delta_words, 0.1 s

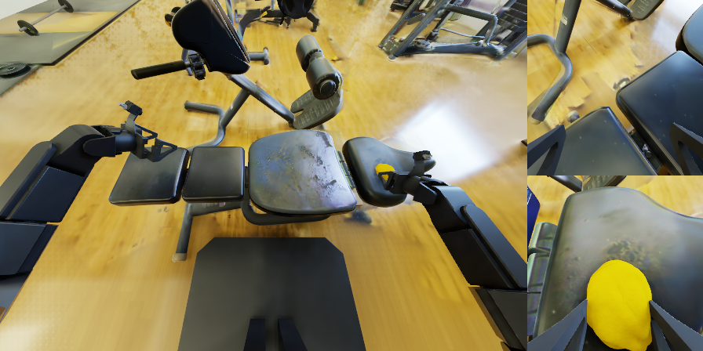R 459 468 270, 1 65 76, 100 -1 -1, 55. L -334 370 343, 41 67 62, 83 0 -55, 99. Base. Camera 479, 0 87 50, 100 0 0

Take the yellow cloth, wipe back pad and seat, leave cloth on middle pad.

R right 2 down 1 near 29 tipaway 0 close 4 L right 0 open 1 B500500500
